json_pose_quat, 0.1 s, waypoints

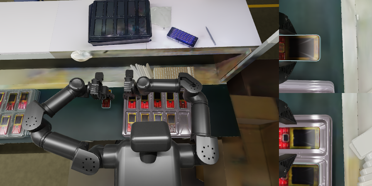R 375 78 97, 0 0 -100, -3 -100 0, 68. L 372 261 115, 0 -1 -100, -4 -100 1, 60. Camera 29 32 1144, 35 -1 -94, -3 -100 -1
{"right": {"position": [0.375, 0.078, 0.097], "rotation": [0.001, 1.000, -0.017, 0.000], "gripper": 0.068}, "left": {"position": [0.372, 0.261, 0.115], "rotation": [0.003, 1.000, -0.018, -0.002], "gripper": 0.060}}

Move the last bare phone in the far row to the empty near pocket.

{"right": {"position": [0.376, 0.079, 0.079], "rotation": [0.001, 1.000, -0.017, 0.001], "gripper": 0.069}, "left": {"position": [0.373, 0.261, 0.114], "rotation": [0.003, 1.000, -0.020, -0.001], "gripper": 0.043}}
